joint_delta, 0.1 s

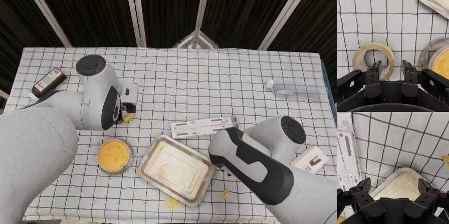R joints -8 -1 14 -156 35 150 5, 383 -180 85, -3 28 -96, -97 -26 -4, 85. L joints -29 14 21 -134 -11 147 44, 513 183 94, 0 -2 -100, -100 -4 0, 38. Camera 241 0 858, 36 1 -93, 6 -100 1

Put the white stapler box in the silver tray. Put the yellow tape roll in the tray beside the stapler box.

R430457437490365454456500 L498497509499518497477501
